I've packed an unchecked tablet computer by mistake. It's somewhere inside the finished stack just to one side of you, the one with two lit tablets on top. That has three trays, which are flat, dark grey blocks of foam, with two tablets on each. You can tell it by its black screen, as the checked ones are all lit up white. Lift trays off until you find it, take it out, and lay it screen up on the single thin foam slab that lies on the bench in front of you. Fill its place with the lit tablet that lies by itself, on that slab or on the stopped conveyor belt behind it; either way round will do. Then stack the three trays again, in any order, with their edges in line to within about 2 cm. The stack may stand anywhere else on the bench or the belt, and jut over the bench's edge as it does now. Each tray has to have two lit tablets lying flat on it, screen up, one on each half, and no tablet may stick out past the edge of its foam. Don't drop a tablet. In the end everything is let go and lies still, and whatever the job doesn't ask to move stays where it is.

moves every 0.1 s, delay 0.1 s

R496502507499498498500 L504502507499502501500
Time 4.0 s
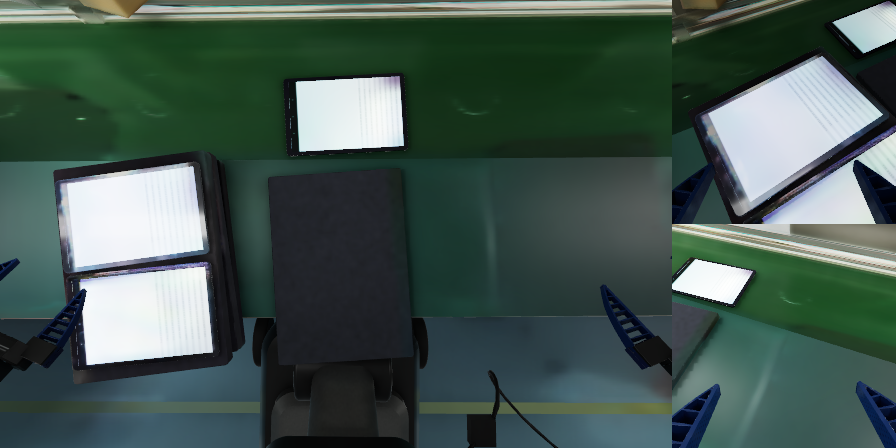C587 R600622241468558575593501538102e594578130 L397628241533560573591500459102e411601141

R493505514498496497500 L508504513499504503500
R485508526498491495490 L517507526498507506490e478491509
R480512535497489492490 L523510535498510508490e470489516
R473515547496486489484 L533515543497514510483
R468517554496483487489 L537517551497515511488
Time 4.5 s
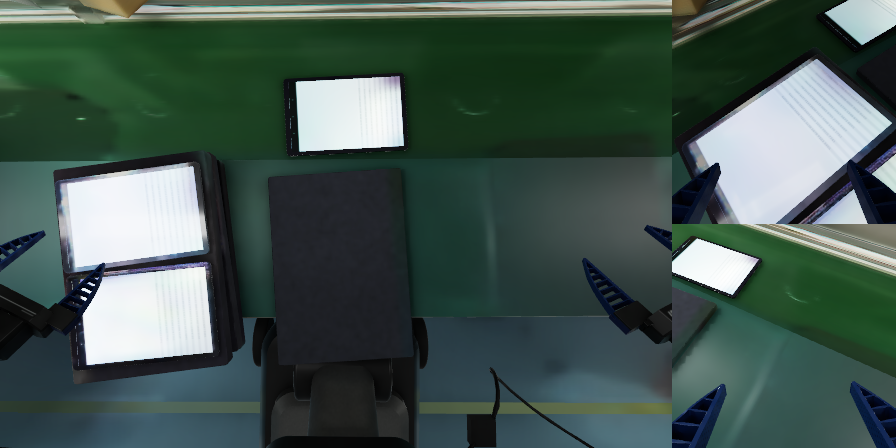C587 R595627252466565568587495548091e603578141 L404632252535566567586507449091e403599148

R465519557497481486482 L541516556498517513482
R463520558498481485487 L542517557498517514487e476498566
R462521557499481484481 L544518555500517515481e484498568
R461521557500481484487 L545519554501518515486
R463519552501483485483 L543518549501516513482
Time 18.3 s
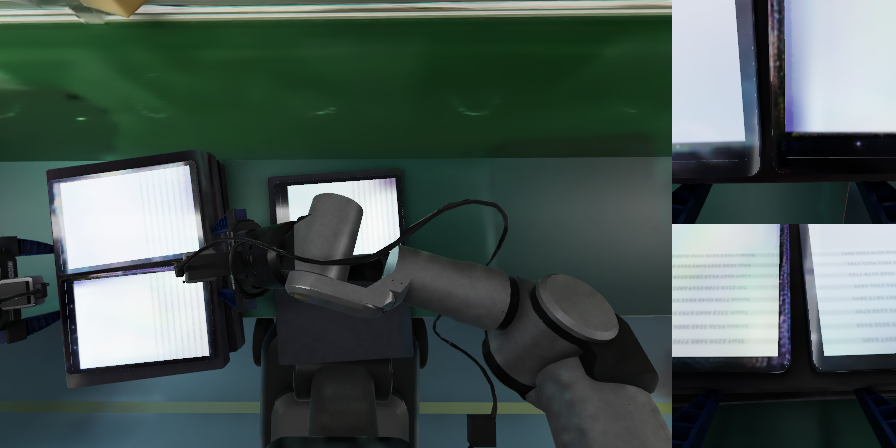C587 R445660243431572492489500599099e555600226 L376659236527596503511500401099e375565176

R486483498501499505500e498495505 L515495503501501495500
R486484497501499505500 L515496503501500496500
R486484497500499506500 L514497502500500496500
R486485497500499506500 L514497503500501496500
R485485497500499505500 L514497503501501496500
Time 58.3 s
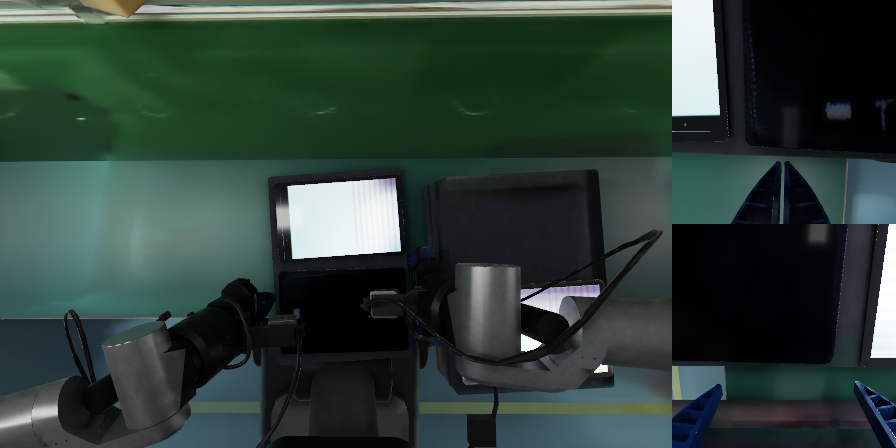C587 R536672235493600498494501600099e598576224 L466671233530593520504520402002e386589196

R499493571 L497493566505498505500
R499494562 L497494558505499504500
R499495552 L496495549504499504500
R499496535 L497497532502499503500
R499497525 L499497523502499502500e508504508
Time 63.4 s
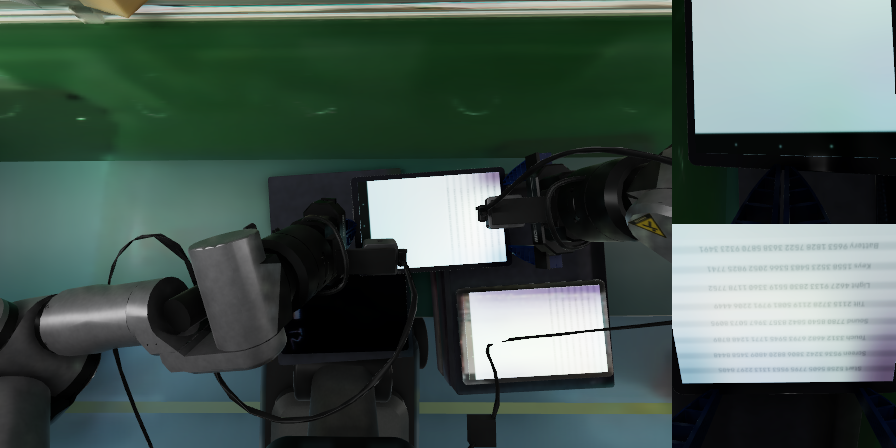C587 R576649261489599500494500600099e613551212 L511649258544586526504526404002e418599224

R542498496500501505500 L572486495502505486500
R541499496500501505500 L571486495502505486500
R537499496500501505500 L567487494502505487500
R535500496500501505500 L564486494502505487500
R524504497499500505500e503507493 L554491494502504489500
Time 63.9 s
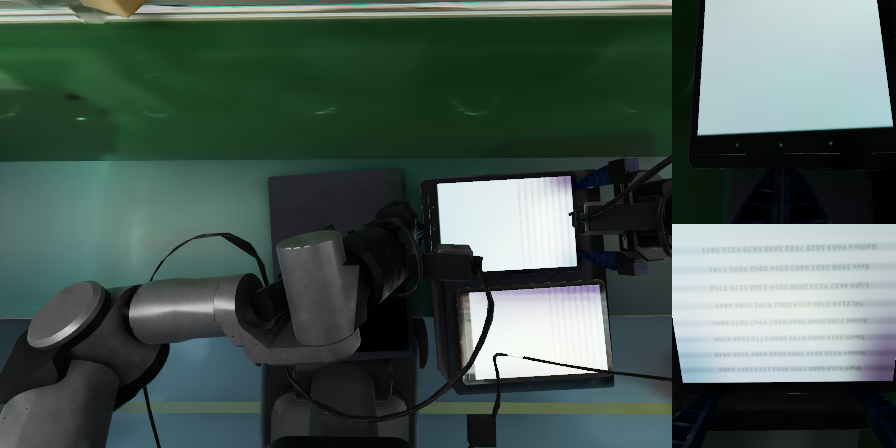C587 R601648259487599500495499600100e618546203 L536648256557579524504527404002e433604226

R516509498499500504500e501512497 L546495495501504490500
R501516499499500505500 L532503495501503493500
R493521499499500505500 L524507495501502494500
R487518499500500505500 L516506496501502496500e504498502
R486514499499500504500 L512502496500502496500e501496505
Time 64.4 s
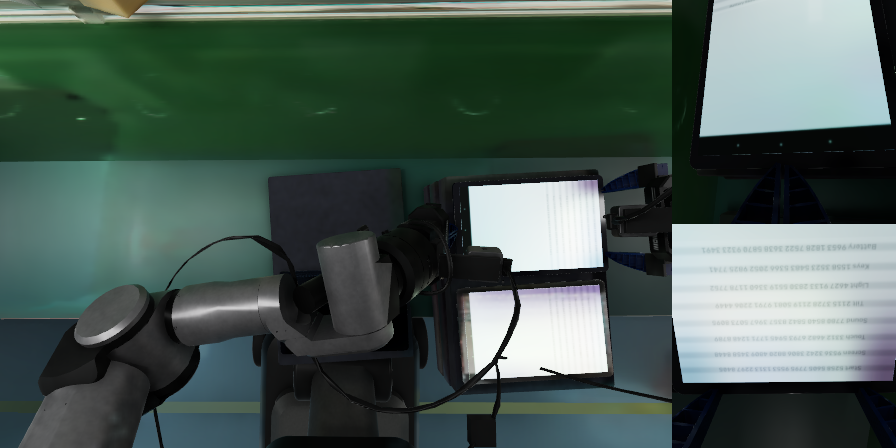C587 R614655258486599500496500600100e618550201 L549655255563574523503527404002e441606224

R487508500499500503500 L509498498501502497500
R489504500 L506498498
R493502500500500502500 L504498499501501498500
R497502500500500501500 L501501500500500499500
R500502500 L499501501e497495505
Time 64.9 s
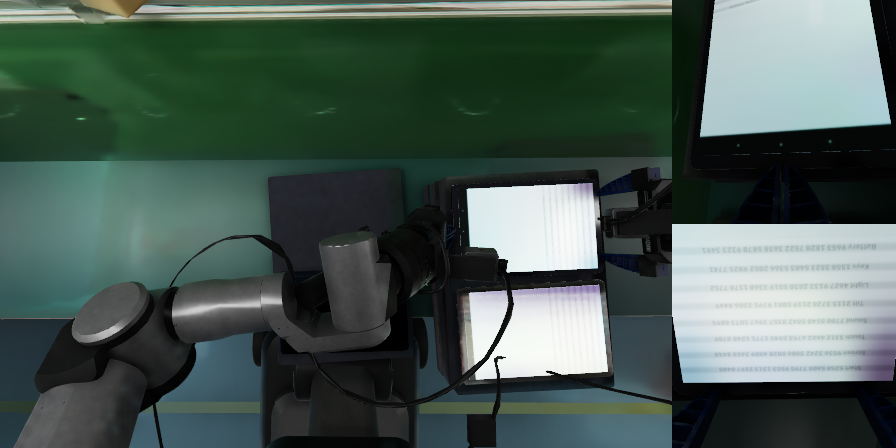C587 R614657258486599499496500600100e618552202 L549657255563574523503527404002e441605225

R503501501500500500500 L497501501500500500500e496494506
R504498501 L495498501
R506495500 L493496500
R504496500 L495497500
R502498501 L498499501
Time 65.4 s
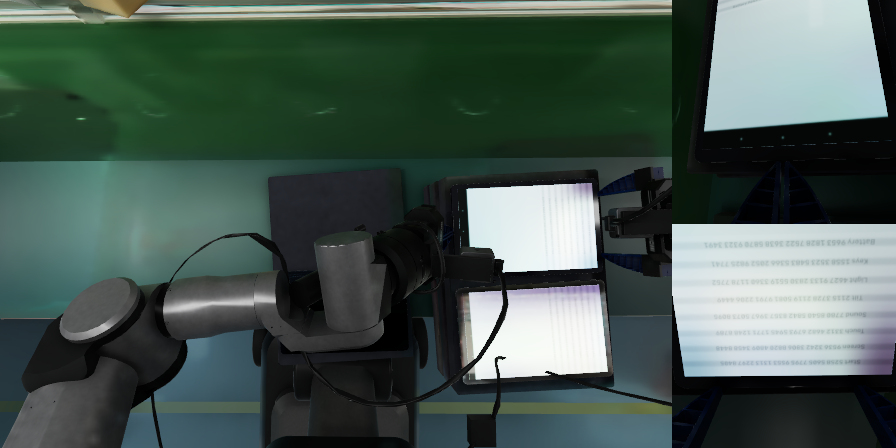C587 R615656258485599499496500600100e618552202 L547656256564574523503527404002e439604227

hold
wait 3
R501493500 L498493500
R501486500 L497486500
R502477501500500501500 L490477500501500501510
R502472501500500502500 L482472501501499502510
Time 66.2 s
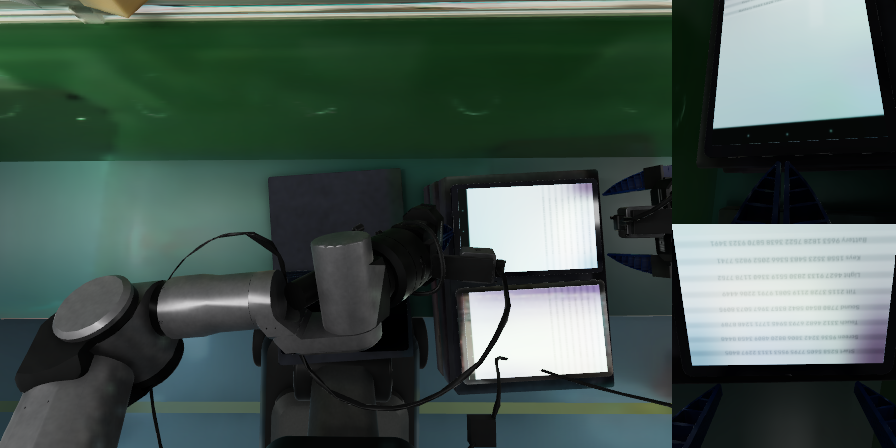C587 R616652258485599499496501600100e618550201 L545652255563574523503527404004e437602228

R506474501501500504500 L467474501500499504526
R508478501501500505500 L454478500500499505522
R511482500500501505500 L445482501500498506536
R511484500499500506500 L443483501500498506526
R511485501500500507500 L443485501500498506536
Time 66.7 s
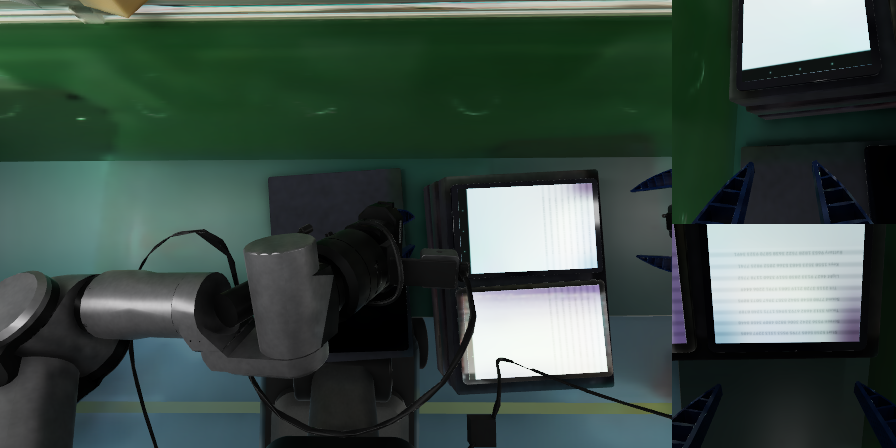C587 R619640257475597498495501600100e619546200 L521640256555580524503527404055e421594230

R509486502500501507500 L444486500500498506524
R508488501500501505500 L452488500500498506527
R506490503500501504500 L461490501500499505516
R504493502500501503500 L473493500501499503515
R502495502501500503500 L481495500501499502508
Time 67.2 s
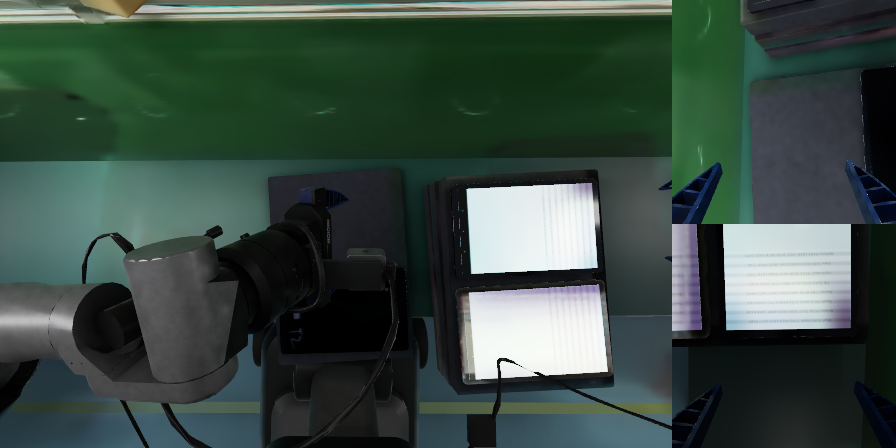C587 R623634258467594498496501600100e618548202 L500634256547584525503527404093e405585227

R501498500 L491498499e491486501
L497500500e496489503
hold
hold
hold
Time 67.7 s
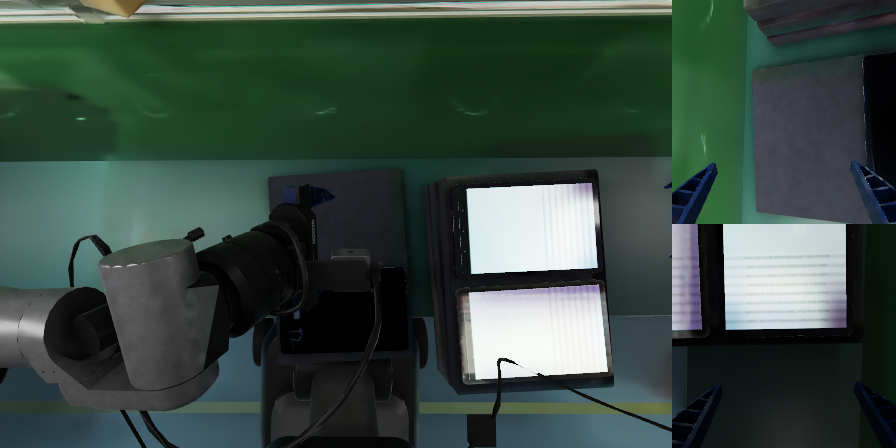C587 R623633258465594499496500600100e618549203 L497634256546585526503528404099e401581227

hold
hold
hold
hold
hold
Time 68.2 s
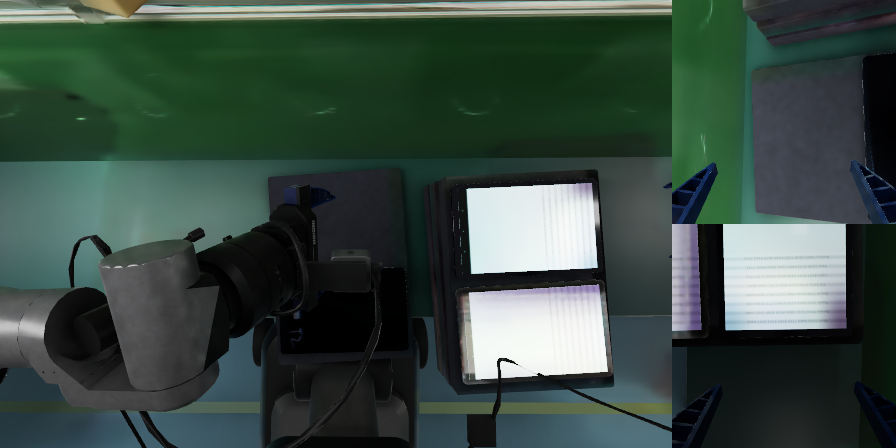C587 R623633258465594499496500600100e618549203 L497634256546585526503528404099e401581227

hold
hold
hold
hold
hold
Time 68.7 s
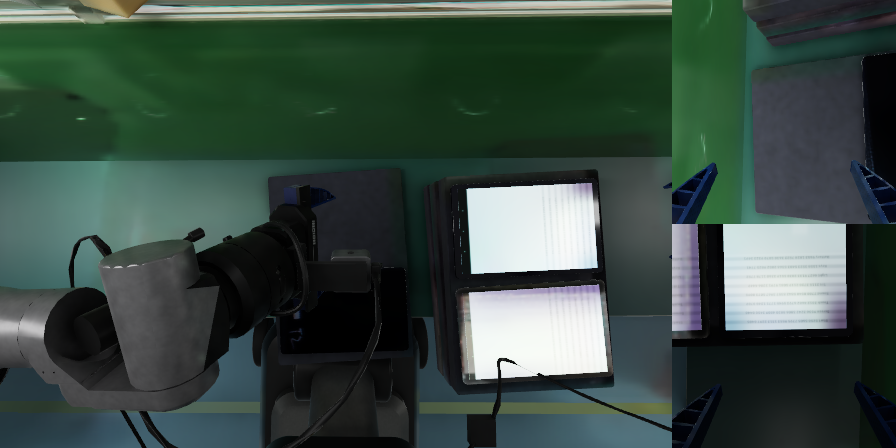C587 R623633258465594499496500600100e618549203 L497634256546585526503528404099e401581227

done
